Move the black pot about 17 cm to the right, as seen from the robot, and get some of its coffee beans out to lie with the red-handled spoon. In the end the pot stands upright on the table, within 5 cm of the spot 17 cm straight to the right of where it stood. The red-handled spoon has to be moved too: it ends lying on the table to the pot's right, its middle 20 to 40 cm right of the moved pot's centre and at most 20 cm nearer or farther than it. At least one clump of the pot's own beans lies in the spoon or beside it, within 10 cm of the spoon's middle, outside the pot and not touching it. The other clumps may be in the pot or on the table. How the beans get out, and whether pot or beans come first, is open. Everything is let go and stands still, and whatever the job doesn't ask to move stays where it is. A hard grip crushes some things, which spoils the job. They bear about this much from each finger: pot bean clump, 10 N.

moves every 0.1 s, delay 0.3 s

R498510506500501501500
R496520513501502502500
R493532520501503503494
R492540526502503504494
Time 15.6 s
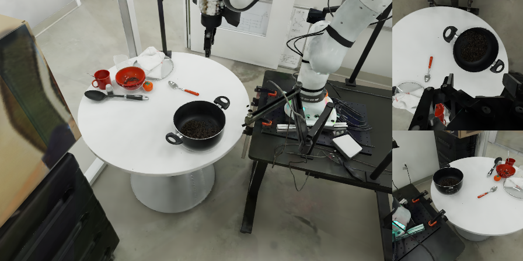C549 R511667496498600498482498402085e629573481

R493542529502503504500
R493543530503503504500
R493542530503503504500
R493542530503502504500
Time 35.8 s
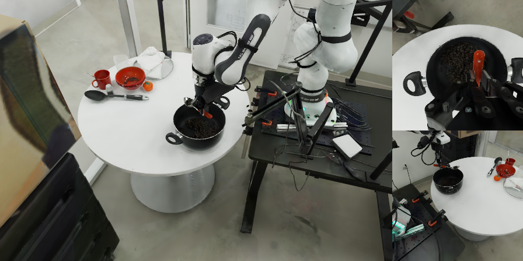C549 R506724470503600495420500439014e587577479

R498502501
R498502501
R498502501
R498502501
R498502501
R498502501
R498501501
R498501500
R498501500
R498501500
R498500500
R497500499
R498500499
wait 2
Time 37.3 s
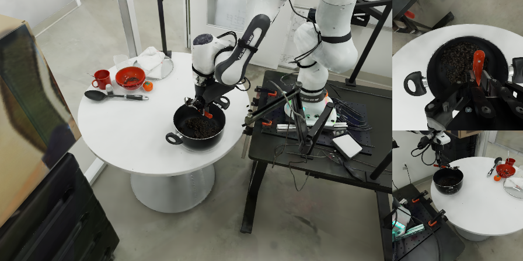C549 R506724471503600495420500440015e587577479

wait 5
R503499511
R506499522500499500490
R509499535499498499490
R514498544
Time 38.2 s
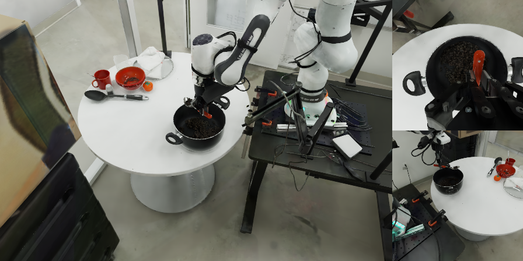C549 R506724471503600495420500440015e587577479

R516498543
R519496543499497499490
R520494541498497499490
R521493541498497500490
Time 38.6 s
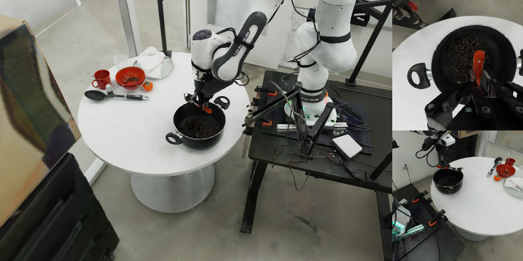C549 R506725480504600496421500439015e586577481

R522492542498497500490
R523492542497497500490
R522492541497497499490
R522494540497497499490
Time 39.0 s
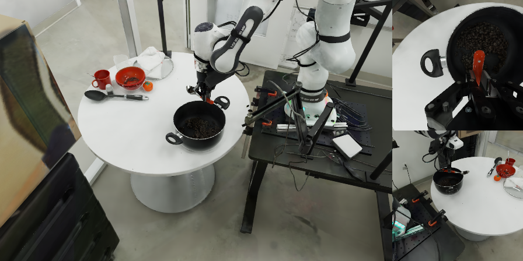C549 R509725495504600496422501438015e587577485

R522497540498497499490
R521499537498497499490
R521503537498497500490
R520508538498497500490
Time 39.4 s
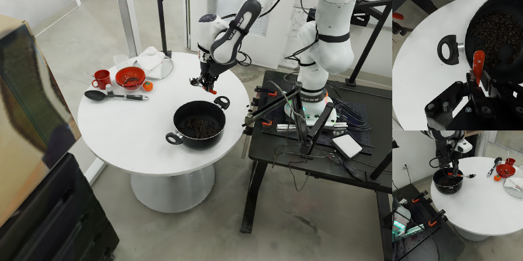C549 R512725508505600496423501436015e588576488

R518511536
R516517536500498501490
R513522536
R511523533
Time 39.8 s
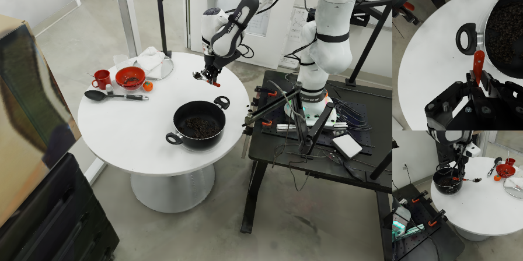C549 R518726522505600495425501434015e588576491

R510524535501499501490
R508525537501498502490
R506523534501498502490
R506524536502498502490
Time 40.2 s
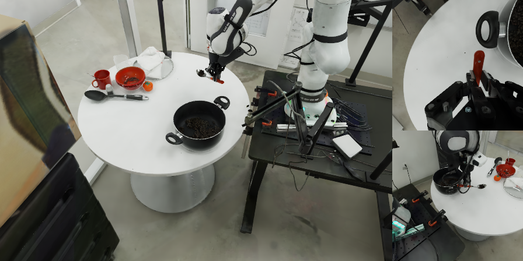C549 R523731533504600496426500433015e583579493

R506525537502499502490
R505523535
R505524536501499502490
R505525538501498502490
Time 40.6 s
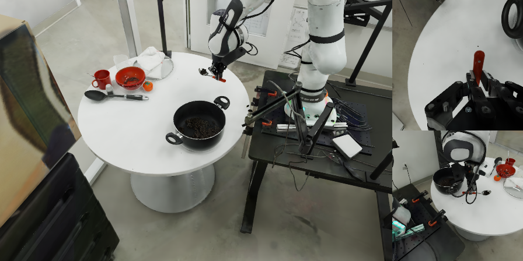C549 R526738544503600497427500432015e575583497

R505523536502498503490
R506524538502499503490
R506525538502499502490
R505523536
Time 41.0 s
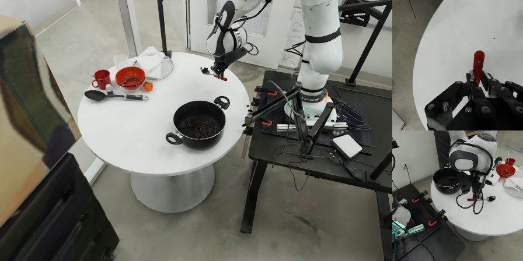C549 R529745555502600499428500431015e569588503

R505525537502499503490
R504526537503499503490
R504524532502499503490
R502526525504499504490
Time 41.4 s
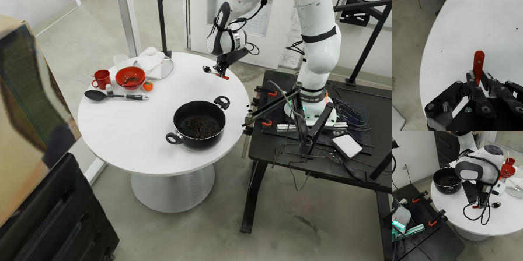C549 R532752566500600500429500430015e566594512

R499526517505499506490
R498522510505499505490
R499520505504500505490
R499517504504500504490
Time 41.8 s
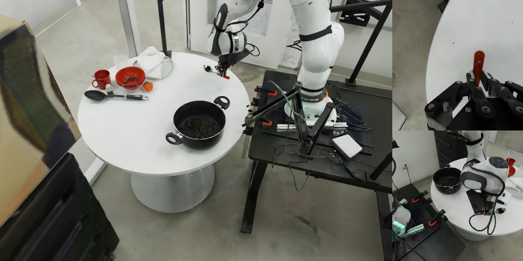C549 R534759575497600503430500429015e564600521

R499514503504500504490
R500510503503500503490
R501508503503501503490
R501508503503501502490
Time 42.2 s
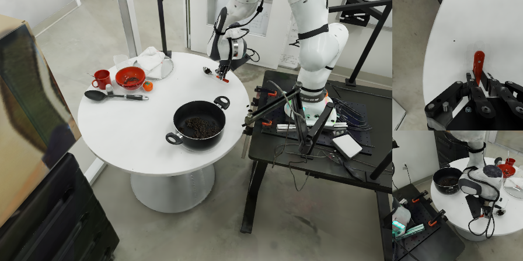C549 R533765576492599507430500428015e566605529

R501509502503500502490
R502510502503500502490
R502509501503500502490
R503506502
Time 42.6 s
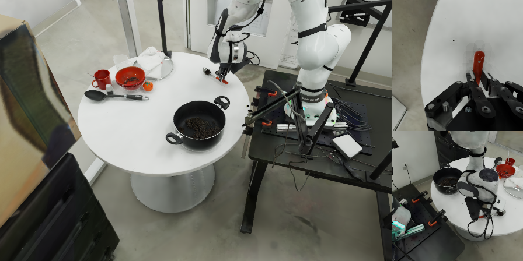C549 R533768576489599510430499429015e568608535

R503504502
R503502502
R502501501
R502501500
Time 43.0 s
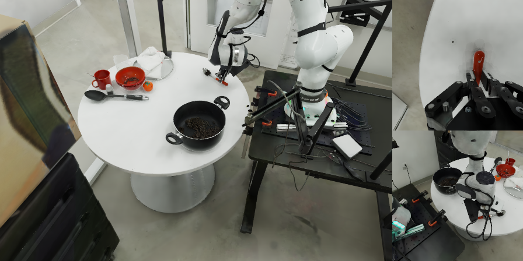C549 R533770576487598512429499429015e570610539

R502501500
R502501500
R502501500
hold
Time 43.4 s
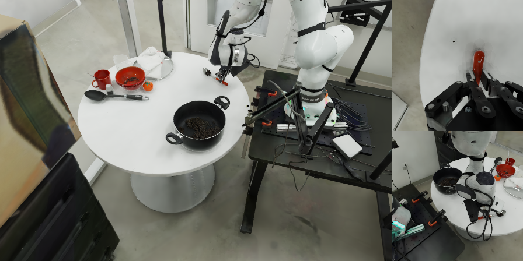C549 R533770577486598512430499429014e571611539

hold
hold
hold
hold
hold
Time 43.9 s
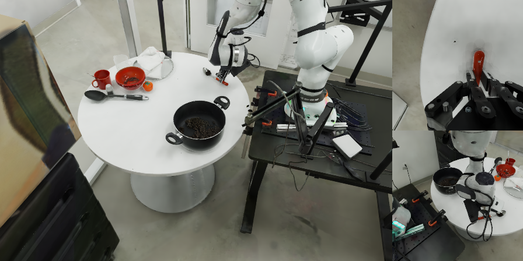C549 R533770577487598513430500428014e570611540

hold
hold
R500500499500500500531
R500500499500500500531
R500500500500500500530
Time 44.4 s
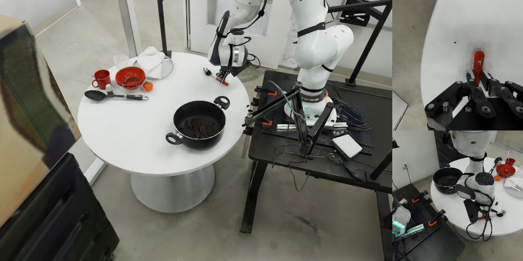C549 R534771577487598513430500429014e570611540

R499499500500500500522
R499499500500500500514
R499499500500500500506
hold
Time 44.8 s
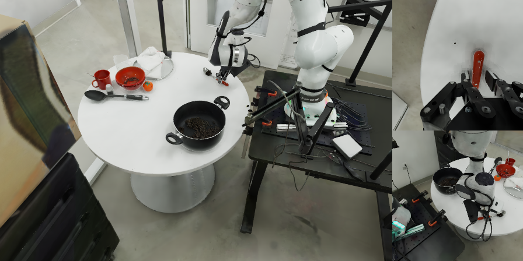C549 R534771577487598512430500429036e570611540

hold
hold
hold
hold
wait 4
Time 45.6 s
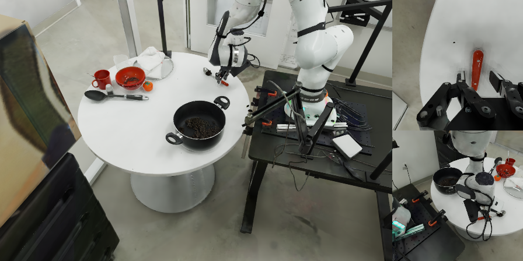C549 R533771577487598513430500429046e570611539

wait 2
R500487499
R499475499
R494458486499495499500
R489445472498491498500
R485438456497487497500
R484436444497485496500
R484438438497484495500
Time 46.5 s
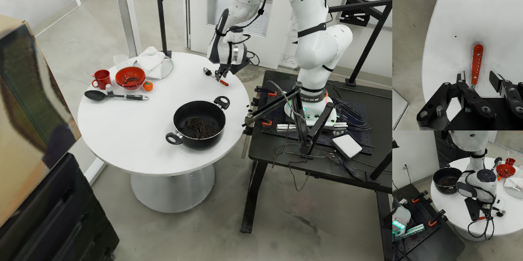C549 R532768578487598513430501428046e569609537

R487441436497483495500
R491453440497484495500
R495463446497486495500
R498471452497487495500
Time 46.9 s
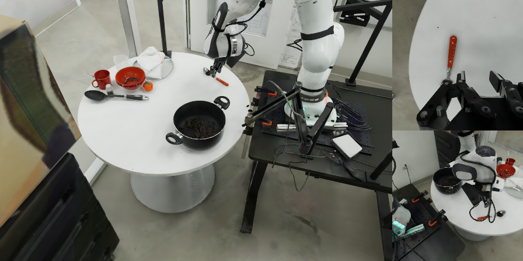C549 R523749565489599510444502417046e568593514

R503482468498491496500
R501487468498491496500
R498491466498490496500
R493492460498488496500
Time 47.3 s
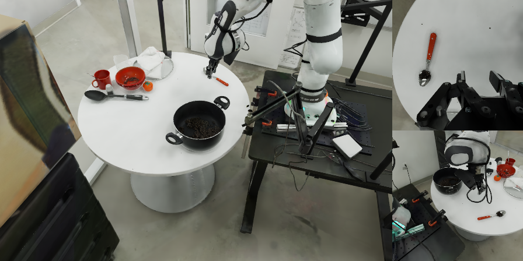C549 R517739551491599506457502410046e572585500

R496493469499491497500
R495496468499491497500
R494499466499490496500
R491501461499488496500
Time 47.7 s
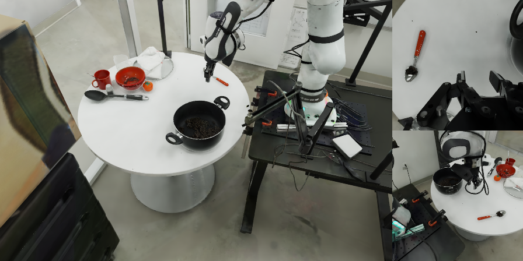C549 R513736539493600504468501405046e575583495

R493500470499491497500
R491501471499491497500
R491502474499492497500
R490502476499492496500
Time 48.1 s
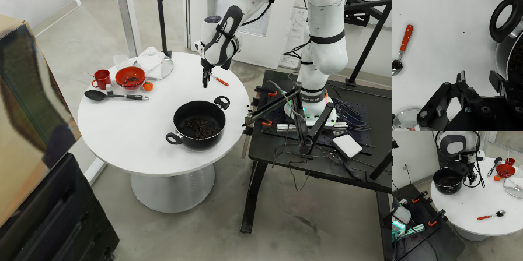C549 R509736529495600502478501402046e575583492

R491503478499493496500
R492504482500494497500
R495504490501496497500
R497506492501496497500
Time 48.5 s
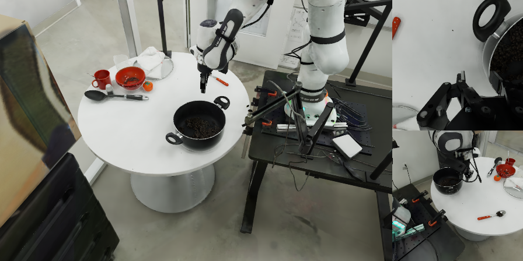C549 R506736520497600500486500401046e574583489

R497506494501497497500
R497506493501497497500
R497506493501497497500
R496506493501497497500
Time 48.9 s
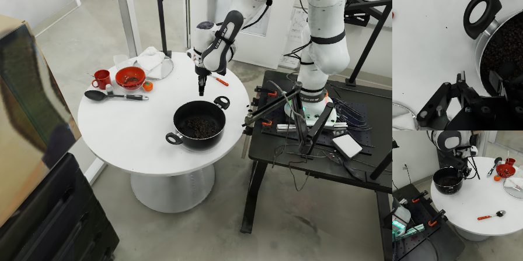C549 R504735515497600499491499400046e574583488

R496506493500497497500
R497506495501497497500
R499506498501498498500
R500506500
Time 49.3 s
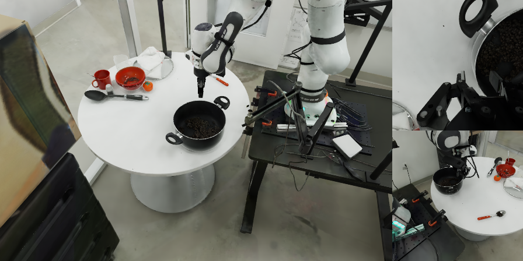C549 R503736513498600499493499400046e573583487

R501505501
R501505502
R501505502
R500504502
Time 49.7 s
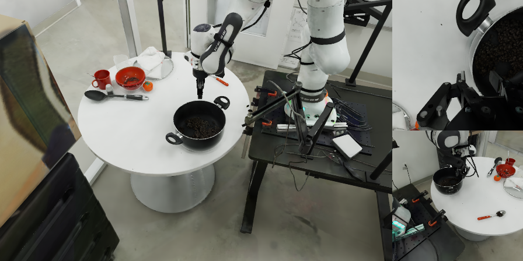C549 R502736511499600499495499400046e573583487

R500503502
R500502502
R500500502
hold
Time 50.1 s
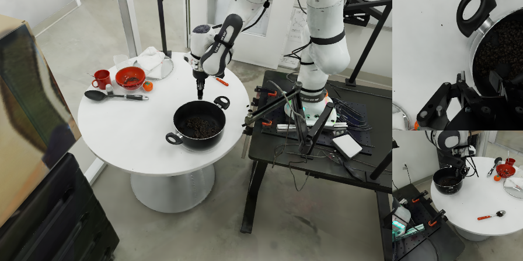C549 R502737511500600500496500400046e572584487

hold
hold
hold
R501509499
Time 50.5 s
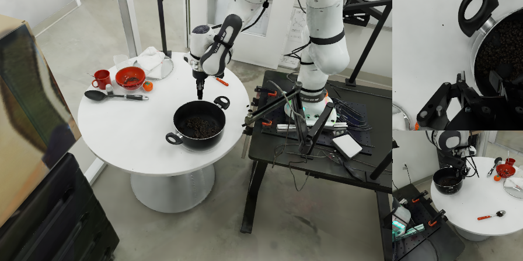C549 R502737512500600500495500400046e571584488

R501519499
R501526500
R499529501
R497528502
R496523502
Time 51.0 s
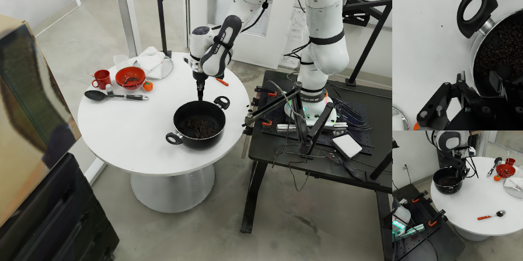C549 R503739511501600500495500400046e570585488

R495518502
R495515503
R496513503
R497512503
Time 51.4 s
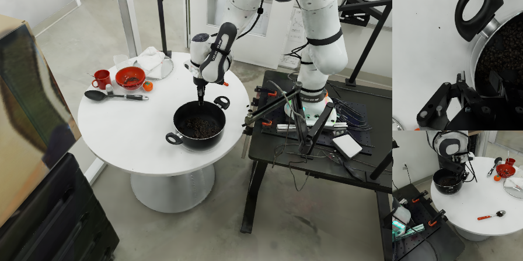C549 R504746511502600500495500400046e565589489

R497512503
R497511502
R497508502
R497505503
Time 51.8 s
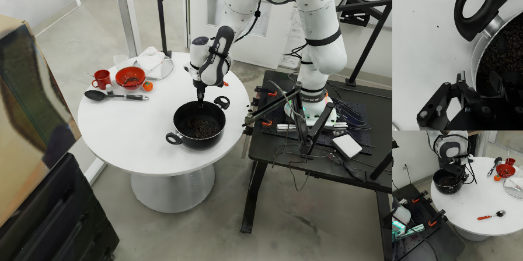C549 R503750511502600500495500400046e562591489

R497503503
R497502503
R499502502
R500502501
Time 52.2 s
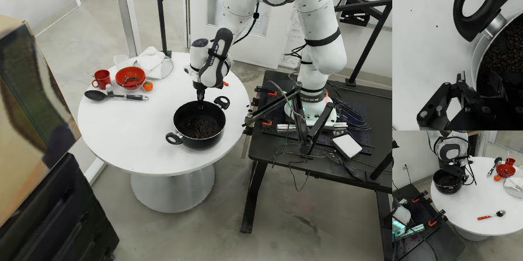C549 R503752511502600500495500400046e561593489

hold
hold
hold
hold
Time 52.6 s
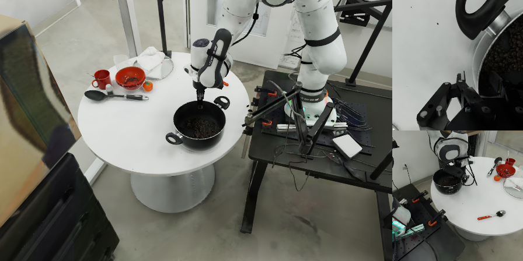C549 R502752511500600500495500400046e560593489

R501499500500500500460
R501499500500500500460
R501499500500500500460
R501499500500500500467
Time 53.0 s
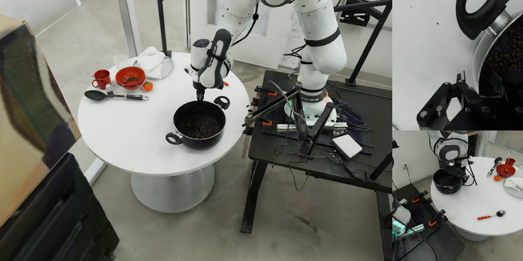C549 R502752511500600500495500400044e560593489

R501499500500500500475
R501499500500500500484
R501499500500500500493
hold
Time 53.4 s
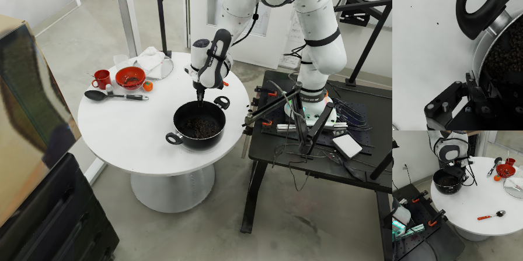C549 R502752511500600500495500400012e560593489

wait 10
R502488504
R503477508
R506477522
R508477535
R509481541
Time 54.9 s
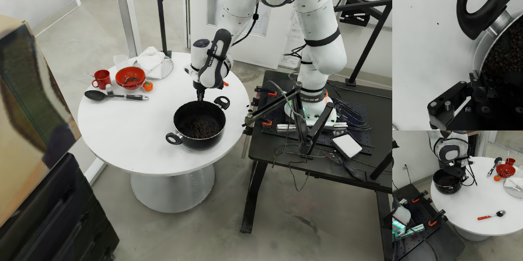C549 R503752512500600500495500400004e560593490

R510484546
R510487547
R509488545
R508488545
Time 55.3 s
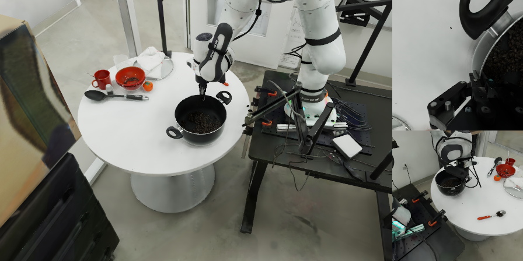C549 R505750519500600501494501400004e562591492

R506488545
R504488544
R499489532
R496492528
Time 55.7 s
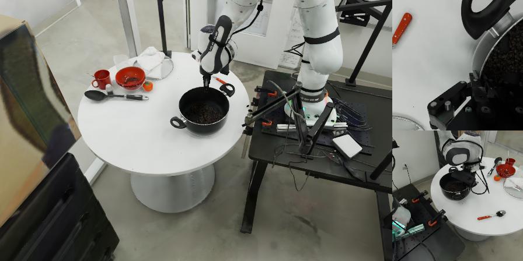C549 R511749534500600501493501400004e564591499

R495495524
R494497523498498499496
R494499522
R493499521
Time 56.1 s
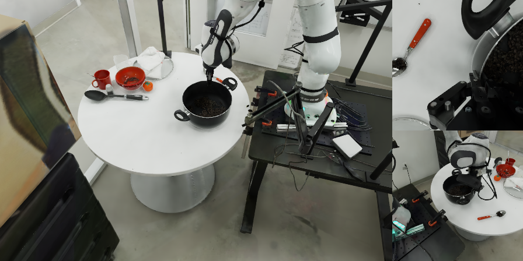C549 R514748544500600501493501400004e565591504

R491498516
R490501510
R489503507
R489506505
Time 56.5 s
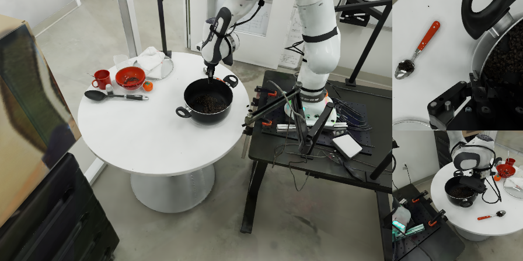C549 R516749550500600500493500400004e566592506

R489508505
R490510505
R490509505
R490508504
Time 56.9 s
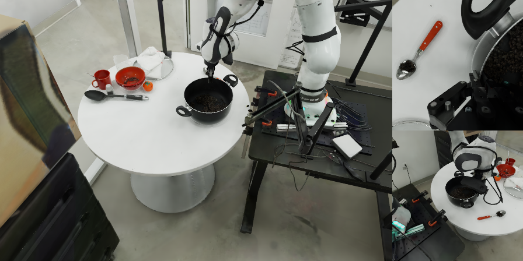C549 R516750551500600500493500400004e565592508

R490506504
R490505503
R490505503
R492504503
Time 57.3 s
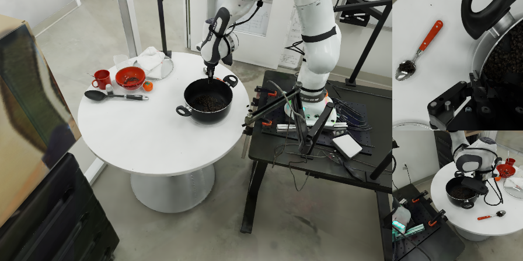C549 R516751552500600499494499400004e564593509

R494503503
R497501502
hold
hold
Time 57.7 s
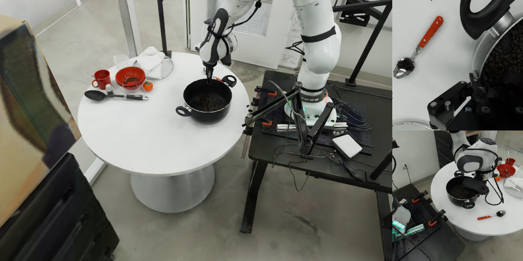C549 R514752552500600499495499400004e563595509

hold
hold
hold
hold
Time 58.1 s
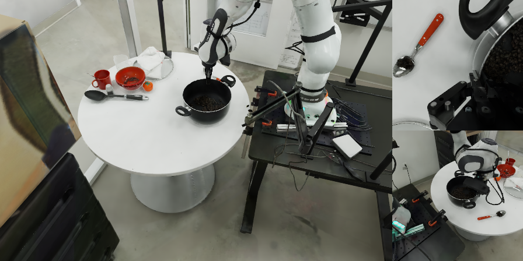C549 R513752552500600499495499400004e563595510

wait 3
R501499500501500500540
R501499500501500500540
R501490500501500500540
R501481500501500500536
R502464499500500500528
R503451497500500500520
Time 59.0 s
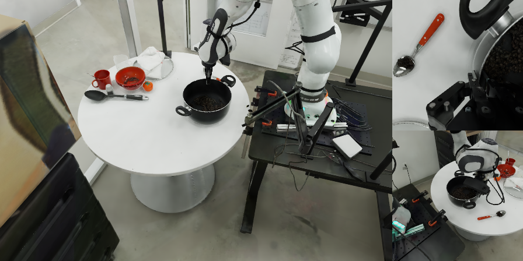C549 R513752553500600499496499400013e563595509

R504442494500500500511
R505440490
R507449488
R508460487
